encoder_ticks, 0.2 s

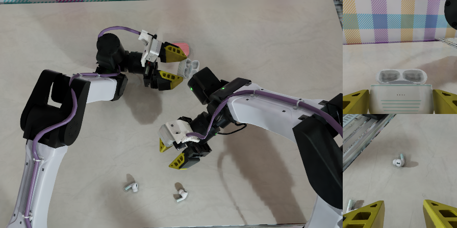R joints 33 110 65 -40 -57 -80, 212 0 72, -41 74 -54, 88 47 -3, 37. L joints -21 150 94 68 82 -13, 441 -40 90, -21 -98 3, -98 21 2, 59. Camera -10 -6 795, 42 -1 -91, -4 -100 -1
2424,3294,2791,1594,1396,1134,37,1809,3760,3122,2825,2976,1906,59

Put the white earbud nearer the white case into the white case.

2471,3306,2777,1683,1368,1199,38,1809,3760,3122,2826,2976,1905,46
